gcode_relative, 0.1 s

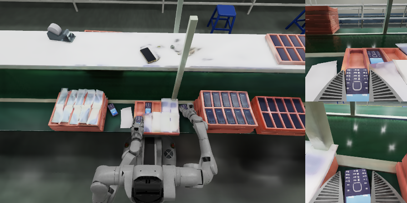R 658 -312 20, 75 13 -64, 17 -98 0, 69. L 506 95 67, 92 -1 -38, -1 -100 0, 55. Camera -105 -15 1394, 51 0 -86, 1 -100 1

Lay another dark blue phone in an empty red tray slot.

T1 G91 G1 X-0.4 Y-0.1 Z-0.2 A-0.1 B0.3 C0.0 S44.8
T2 G91 G1 X0.0 Y-0.3 Z-0.4 A-0.3 B0.1 C0.1 S70.7
